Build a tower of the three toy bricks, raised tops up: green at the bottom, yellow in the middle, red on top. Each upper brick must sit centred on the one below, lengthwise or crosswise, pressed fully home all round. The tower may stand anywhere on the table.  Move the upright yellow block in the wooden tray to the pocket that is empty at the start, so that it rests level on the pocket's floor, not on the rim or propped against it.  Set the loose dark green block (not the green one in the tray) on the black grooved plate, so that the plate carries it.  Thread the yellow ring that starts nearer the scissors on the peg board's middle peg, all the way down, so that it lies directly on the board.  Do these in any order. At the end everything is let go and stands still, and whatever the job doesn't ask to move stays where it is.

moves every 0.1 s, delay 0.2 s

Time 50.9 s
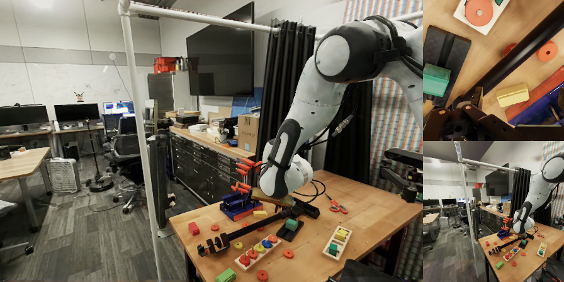C514 R554627457498594534402491517082e577485365

R502538547506483491500
R499539536504490494500
R497537528503493496500
R496528520502496497500
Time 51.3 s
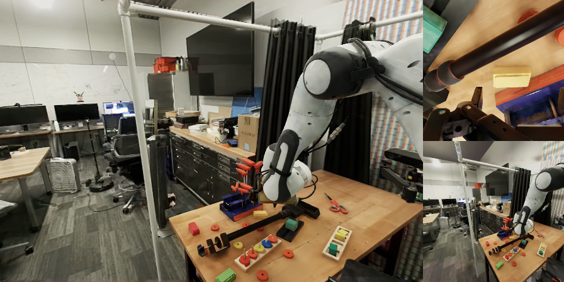C514 R556634467499592539400498501082e575492372

R497519514501497498500
R498512511501498498500
R498508509
R499508508
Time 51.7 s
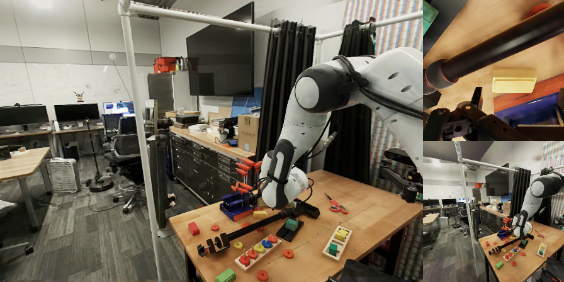C514 R555637470499592540400499500082e574497375

R499508507
R500509506
R500508505
R500506503
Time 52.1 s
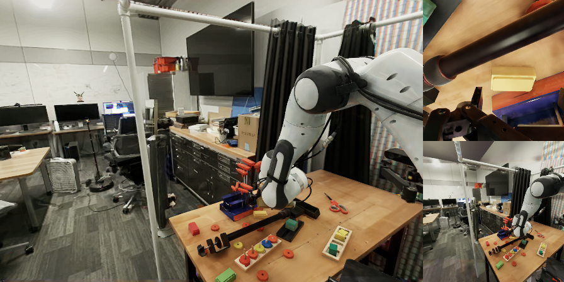C514 R555638471499592540400500498082e573498376

R499503502
hold
R499498499
R499497498
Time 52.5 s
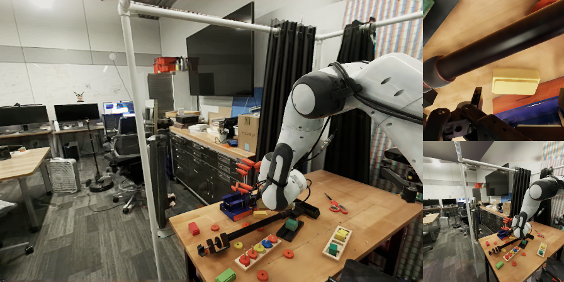C514 R555640472500591540400500498082e573500377

R500497498
R500497498
R500498498
R500498498
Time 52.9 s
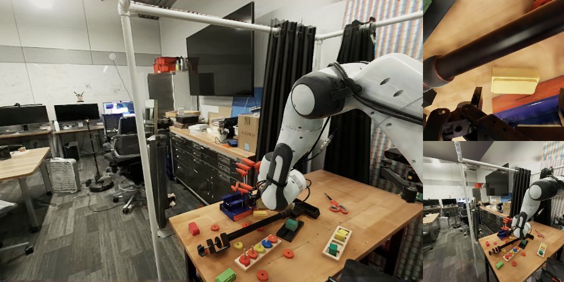C514 R555640472500591541400500498082e573500377

R501498498
R501498498
R500503501500501500500
R500509505500503500500
R500516508500504500500
R499523512500504500500
R499527514
R499529515
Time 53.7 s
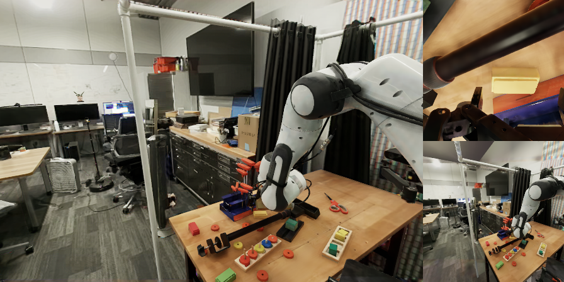C514 R555642473500591541400500501082e572502377

R499525514
R500521512
R500515511
R501511509
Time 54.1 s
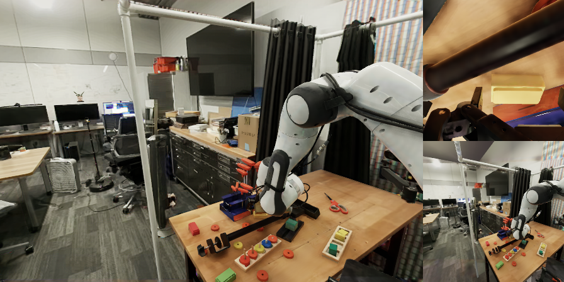C514 R555647475501591540400501501082e571506379

R501508508
R501507507
R501508506
R501508505
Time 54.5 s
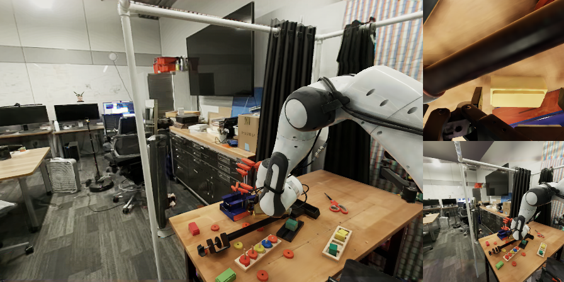C514 R555647476501591541400501501082e570507380

R501508504
R500506503
R499504502
R498501501
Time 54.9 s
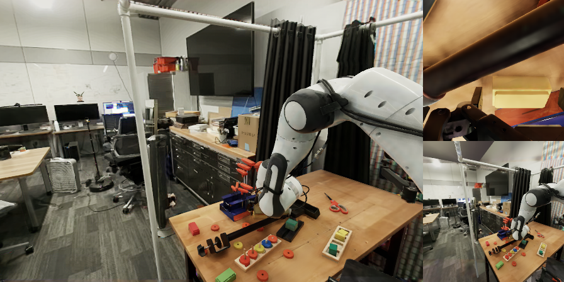C514 R555649477502591541400500504082e570509381

R498499500499498500460
R499498499500499500460
R500498498500499500460
R501498498500500500460
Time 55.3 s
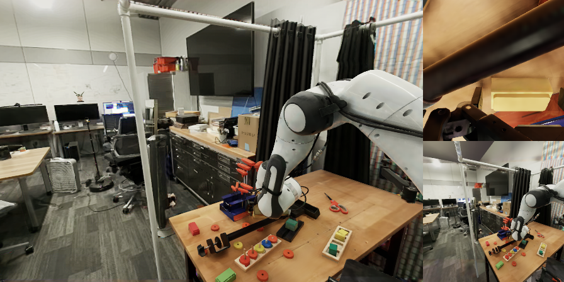C514 R555650477501591541400500502065e570510381

R500498498499500500460
R500498498499500500460
R501498498499500500460
R501498498
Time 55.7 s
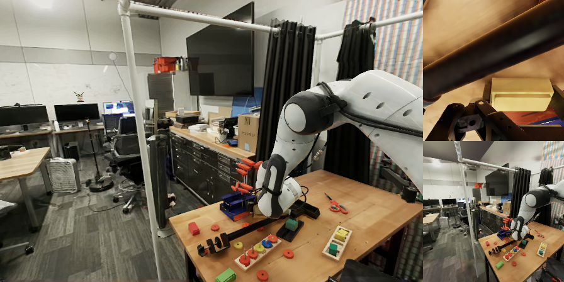C514 R555650477501591541400500502063e571510382

R501498498
R501498498
R501498498
R502492493
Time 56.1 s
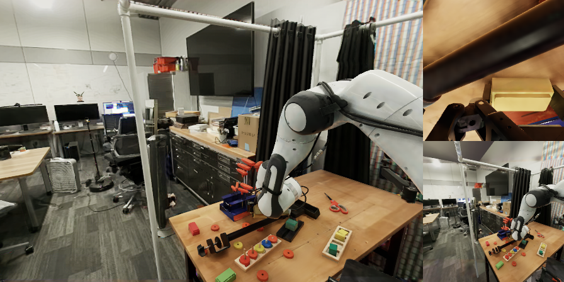C514 R555650477501591540400500502063e571509381

R503486488
R504481482
R506477478
R504470469500499500490
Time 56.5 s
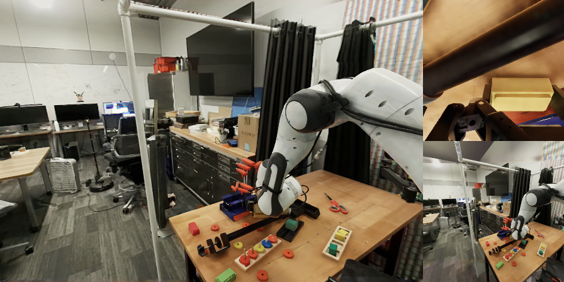C514 R555648476501592540400500502063e571507380

R503465462500498500490
R494460447500494500490
R486457434500490500490
R475461424500486500490
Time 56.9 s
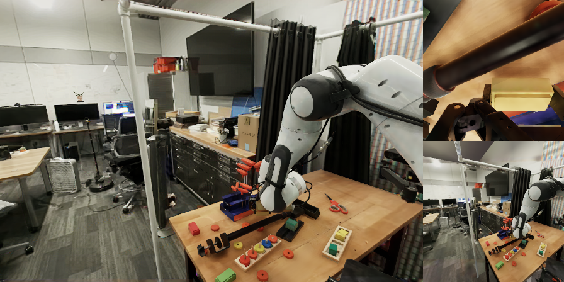C514 R554639467499592539400499499063e572496373

R468465418500483501490
R463471418501481501490
R462476420501481501490
R461481423501481501490
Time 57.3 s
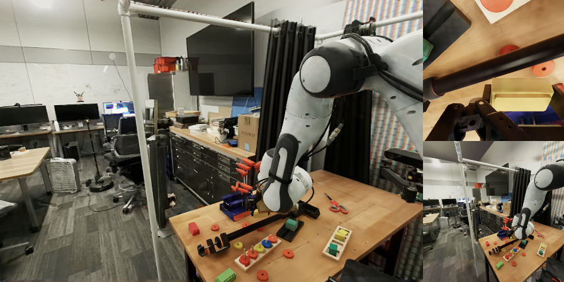C514 R544630444493593537401499483063e571485361

R459484425501480501490
R457486427502480501490
R457487429503481502490
R457490430503482502490
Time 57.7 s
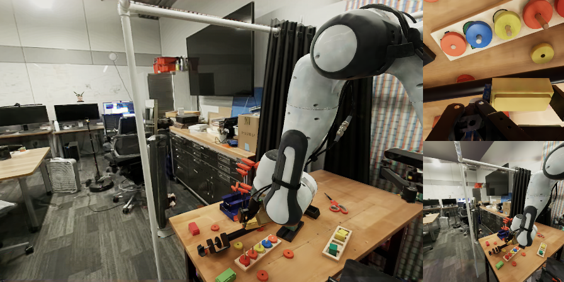C514 R530627421485593534407499463063e568479349

R457492431503482502490
R459498435504484501490
R462502441504485501490
R471511455504489501490
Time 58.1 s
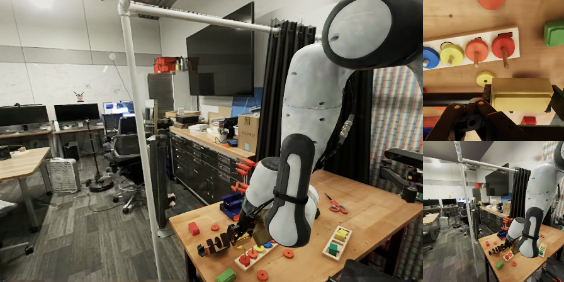C514 R518627401480593531415499448063e564478340

R478520469504491502490
R489524488504495502490
R495527501504498501490
R497520507503501501490
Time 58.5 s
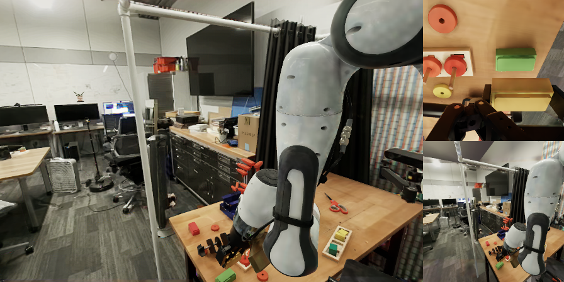C514 R511631386476593529422500438063e557480333

R494512509503501502490
R490505510502502503490
R490501509502502504490
R491500508502502504490
